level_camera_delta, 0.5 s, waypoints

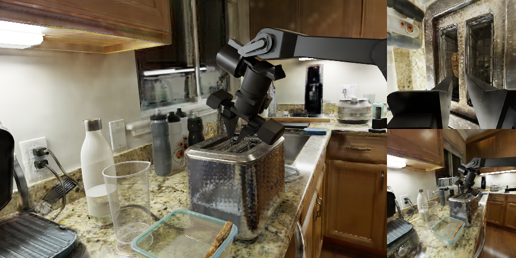R 94 146 607, -23 84 48, 70 49 -52, 20. Camera 355, -1 19 98, 100 6 0

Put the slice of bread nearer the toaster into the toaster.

R462479338492491496524
